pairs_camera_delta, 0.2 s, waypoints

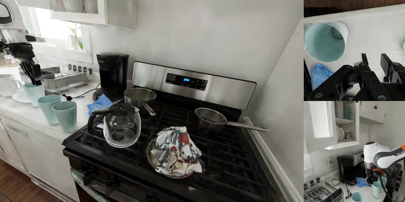R -551 -89 590, 2 91 42, -89 -17 43, 29. Camera 423, 11 -89 -44

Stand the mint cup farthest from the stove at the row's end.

position x=-41 y=-16 z=+31 rotation rx=-2.4 ry=+0.6 rz=+2.3 grip=+4
